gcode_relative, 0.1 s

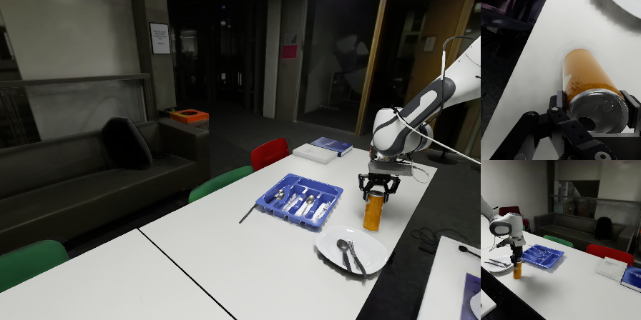R 382 -209 121, -6 3 -100, 88 48 -4, 58. Camera 201 752 634, 62 -68 -39, -74 -68 1

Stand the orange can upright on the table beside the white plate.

G91 G1 X-0.2 Y-0.3 Z0.4 A0.0 B0.0 C0.0 S30.0
